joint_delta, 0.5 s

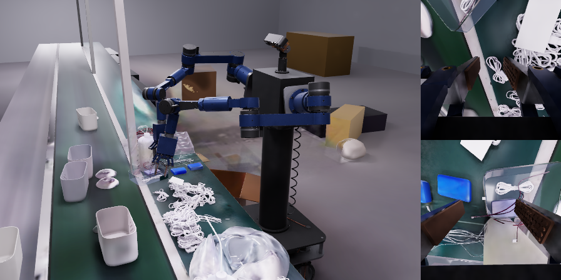R joints 1 71 -49 107 69 -61, 543 -111 86, 6 16 -98, 97 23 10, 74. L joints -5 87 -34 84 -70 -122, 595 70 97, 24 -4 -97, -94 25 -24, 38. Camera 938 1677 851, -32 -88 -34, -94 34 0

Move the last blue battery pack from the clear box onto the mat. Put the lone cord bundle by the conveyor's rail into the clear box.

R488638746501524362501 L541418461455508376508
